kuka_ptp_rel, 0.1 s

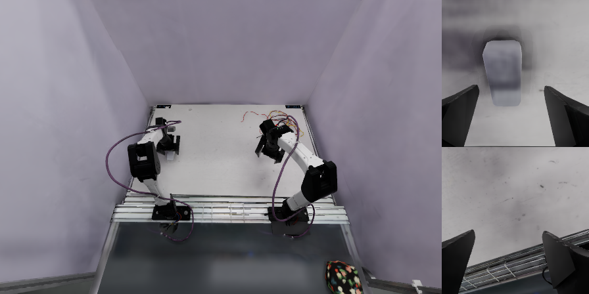R joints 22 87 74 -67 11 48, 263 -207 129, 22 -12 -97, -45 -89 1, 84. L joints 9 106 74 -45 2 8, 350 355 40, 22 -1 -98, 0 -100 1, 83. Camera -192 13 966, 53 3 -85, 1 -100 -3

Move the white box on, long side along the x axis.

R: GRIP(84.2)
L: PTP_REL {A1 -0.01, A2 -1.02, A3 0.82, A4 -1.70, A5 0.00, A6 0.00}
L: GRIP(84.1)
